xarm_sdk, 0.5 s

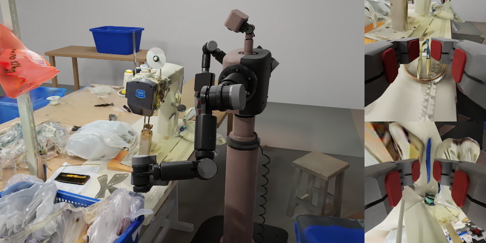R 354 -407 67, -7 37 -93, -84 48 25, 31. L 311 317 47, 29 -90 -31, -95 -30 -2, 19. Camera -372 1719 847, 35 -87 -34, -93 -37 0
right.set_servo_cartesian([353.6, -406.7, 67.4, 165.0, 16.0, -124.1])
right.set_gripper_position(250)
left.set_servo_cartesian([311.3, 317.2, 47.5, -175.5, -71.8, -77.0])
left.set_gripper_position(154)

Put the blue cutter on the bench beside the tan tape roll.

right.set_servo_cartesian([352.2, -393.2, 33.1, 165.0, 16.0, -124.2])
right.set_gripper_position(223)
left.set_servo_cartesian([311.0, 324.5, 32.6, -174.6, -71.9, -76.6])
left.set_gripper_position(150)
